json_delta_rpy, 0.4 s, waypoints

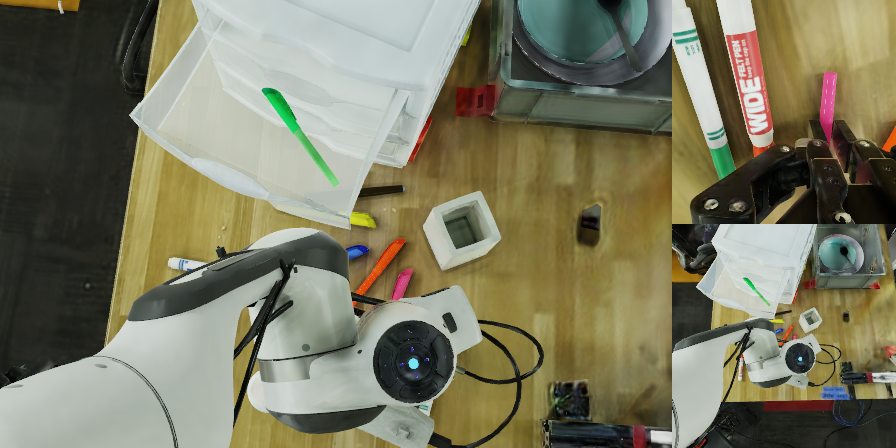R 618 -181 15, 10 11 -99, -37 93 7, 9. Camera 513 -197 955, 17 17 -97, 71 -70 0

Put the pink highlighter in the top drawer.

{"arm": {"position": {"x": 36.4, "y": 16.7, "z": 151.5}, "rotation": {"roll": -0.6, "pitch": -2.3, "yaw": 9.3}, "grip": 0.00}}
